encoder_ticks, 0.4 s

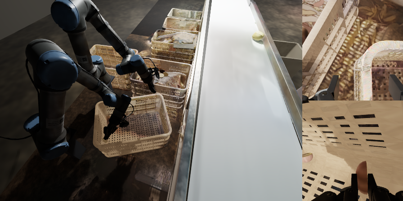R joints -29 -120 -126 -78 80 81, 263 -166 222, -24 -77 -59, -16 -56 81, 14. L joints -78 -97 -139 -12 96 -16, 474 268 333, 34 18 -92, 48 -88 0, 62. Camera 670 -434 1122, -18 59 -79, 95 30 0
1717,683,620,1162,2959,2975,14,1159,939,469,1909,3143,1862,62

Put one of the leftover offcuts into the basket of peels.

1718,692,632,1148,2960,2975,0,1161,946,472,1899,3142,1863,61
